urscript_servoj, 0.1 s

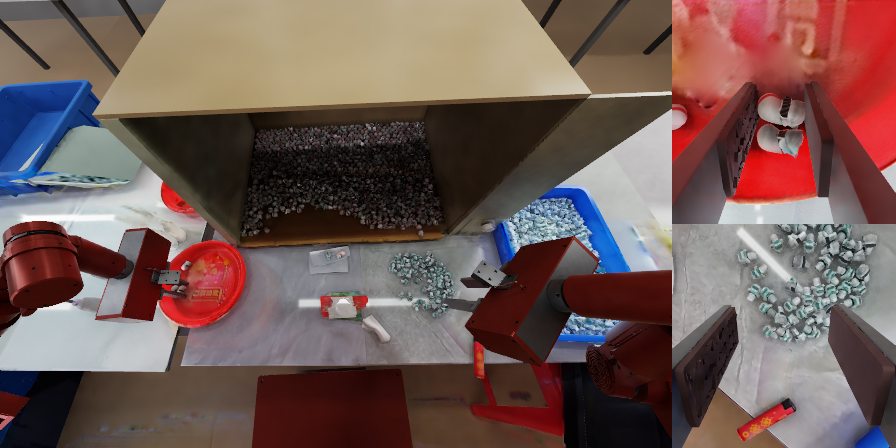R joints 159 -75 -104 -96 52 140 -2, 448 -274 143, 21 18 -96, 67 -74 0, 46. L joints -138 -71 144 -92 -50 107 33, 510 326 19, 0 0 -100, -100 -5 0, 23. Torso joints 584. Base. Camera 374 -52 589, 45 0 -89, -5 -100 -2
servoj([2.7686, -1.3060, -1.8173, -1.6767, 0.9078, 2.4415, -0.0287]) # right
rq_move(131) # right
servoj([-2.4079, -1.2387, 2.5071, -1.6069, -0.8648, 1.8639, 0.5821]) # left
rq_move(192) # left
set_torso([0.584])
set_base([0.000, 0.000, 0.0000])

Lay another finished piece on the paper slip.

rq_move(130) # right
servoj([-2.4430, -1.2350, 2.4809, -1.6375, -0.9012, 1.9077, 0.5447]) # left
rq_move(255) # left
set_base([0.000, 0.000, -0.0003])
